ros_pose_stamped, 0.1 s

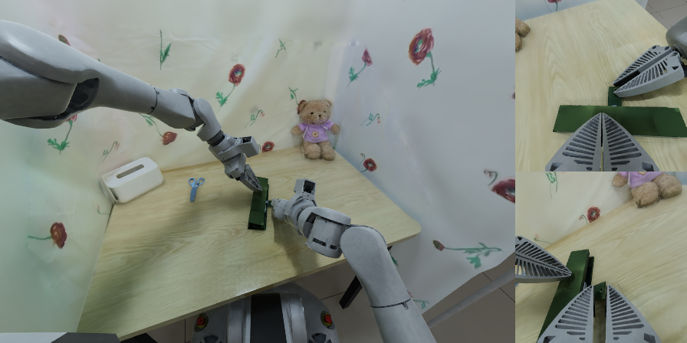R 393 -51 30, 78 20 -60, -5 -93 -37, 19. L 439 18 52, 0 -51 -86, -99 9 -5, 0. Base. Camera -113 24 578, 78 -1 -63, -1 -100 -1
right_pose: {position: {x: 0.3925, y: -0.0510, z: 0.0299}, orientation: {x: -0.888, y: 0.103, z: -0.419, w: 0.160}}
right_gripper: {position: 0.0193}
left_pose: {position: {x: 0.4390, y: 0.0177, z: 0.0524}, orientation: {x: 0.645, y: -0.717, z: 0.196, w: 0.176}}
left_gripper: {position: 0.0000}
base: {forward: 0.0000, left: 0.0000, turn_left: 0.000}

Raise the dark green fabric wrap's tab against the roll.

right_pose: {position: {x: 0.3937, y: -0.0497, z: 0.0366}, orientation: {x: -0.888, y: 0.103, z: -0.420, w: 0.157}}
right_gripper: {position: 0.0200}
left_pose: {position: {x: 0.4381, y: 0.0187, z: 0.0503}, orientation: {x: 0.646, y: -0.717, z: 0.193, w: 0.176}}
